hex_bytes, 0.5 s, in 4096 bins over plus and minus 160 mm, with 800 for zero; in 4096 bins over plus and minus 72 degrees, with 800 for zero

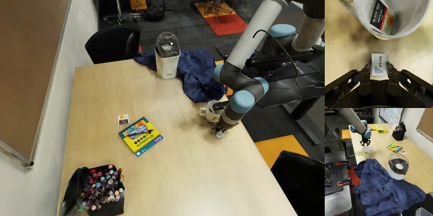R 276 790 492, -4 99 16, 97 0 25, 33. Camera 820, -1 78 63, 100 1 0

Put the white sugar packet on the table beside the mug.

8018018018008008006F9
